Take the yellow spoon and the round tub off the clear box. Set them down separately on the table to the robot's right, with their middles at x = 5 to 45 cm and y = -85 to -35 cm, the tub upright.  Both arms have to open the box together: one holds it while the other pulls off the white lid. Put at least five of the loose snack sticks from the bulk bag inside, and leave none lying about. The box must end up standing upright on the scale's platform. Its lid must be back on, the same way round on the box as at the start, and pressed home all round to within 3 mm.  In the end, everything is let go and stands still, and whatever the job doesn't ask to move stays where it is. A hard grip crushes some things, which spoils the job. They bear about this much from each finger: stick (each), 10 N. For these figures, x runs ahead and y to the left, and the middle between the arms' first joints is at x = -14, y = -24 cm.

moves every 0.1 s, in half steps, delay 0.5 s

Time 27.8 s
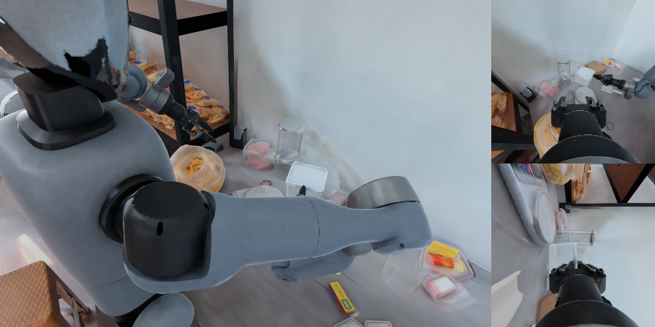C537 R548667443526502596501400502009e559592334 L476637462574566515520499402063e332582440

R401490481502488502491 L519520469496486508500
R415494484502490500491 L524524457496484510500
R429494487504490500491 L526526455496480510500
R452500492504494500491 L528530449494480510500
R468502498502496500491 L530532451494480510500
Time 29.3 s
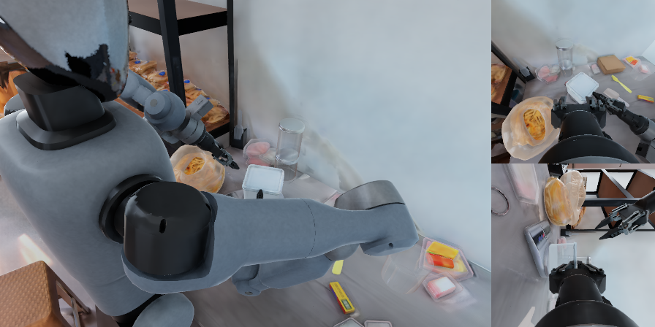C537 R513667436512501599500400501009e557598337 L492652441553578534555500416063e383571470

L500514496e514488499
L498506498
hold
hold
hold
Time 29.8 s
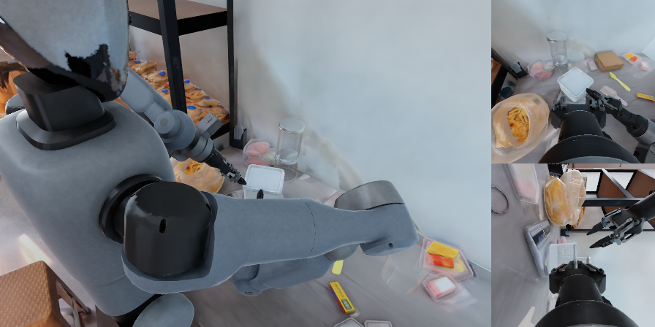C537 R513667436512501599500400501009e557598337 L496660436552578534555500417063e397574472

L500510500
L504518502
L508538506
L510554508
L508562510
L511560512
L513550511
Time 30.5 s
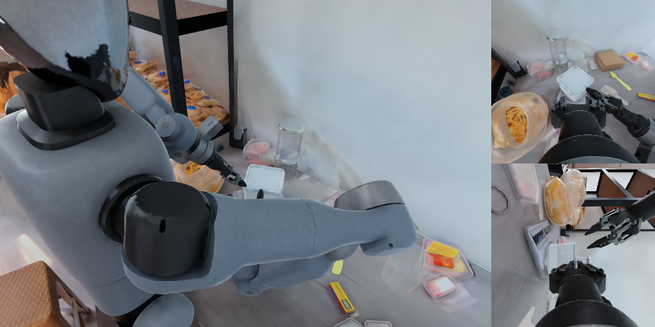C537 R513667436512501599500400501009e557598337 L497662436552578535555500416063e399575472

L512538509
L512526509e512502499
L512522507
L510516508
L506510506
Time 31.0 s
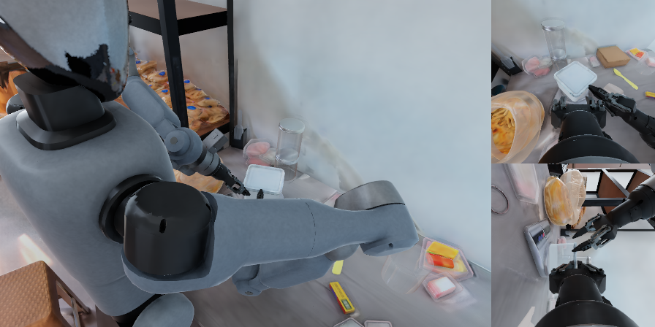C537 R513667436512501599500400501009e557598337 L500674439552578534555500416063e403579472

L500508500
L500506498
L500504496498502500495
L498504498498500500495
L496502500500500500491
